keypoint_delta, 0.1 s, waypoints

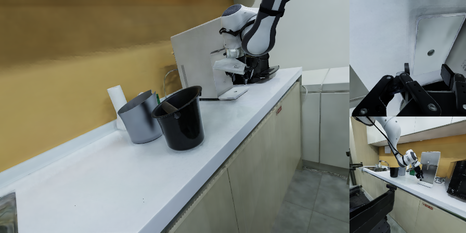R 281 187 862, 18 83 52, -68 -28 67, 55. Camera 656, -8 31 95, 97 25 0

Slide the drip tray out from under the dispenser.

R521533525498499503503502496
